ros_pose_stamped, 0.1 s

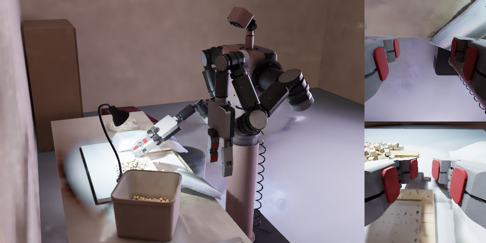R 558 -117 20, 85 4 -52, 2 -100 -4, 33. L 336 417 153, -2 -3 -100, 0 -100 3, 104. Camera 945 1681 851, -32 -88 -34, -94 34 0
right_pose: {position: {x: 0.5578, y: -0.1168, z: 0.0197}, orientation: {x: -0.872, y: 0.000, z: -0.489, w: 0.021}}
right_gripper: {position: 0.0328}
left_pose: {position: {x: 0.3355, y: 0.4171, z: 0.1529}, orientation: {x: 1.000, y: 0.001, z: -0.011, w: 0.014}}
left_gripper: {position: 0.1044}

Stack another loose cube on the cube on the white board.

right_pose: {position: {x: 0.5567, y: -0.1179, z: 0.0186}, orientation: {x: -0.874, y: -0.001, z: -0.485, w: 0.019}}
right_gripper: {position: 0.0323}
left_pose: {position: {x: 0.3346, y: 0.4151, z: 0.1520}, orientation: {x: 1.000, y: 0.001, z: -0.011, w: 0.015}}
left_gripper: {position: 0.1053}
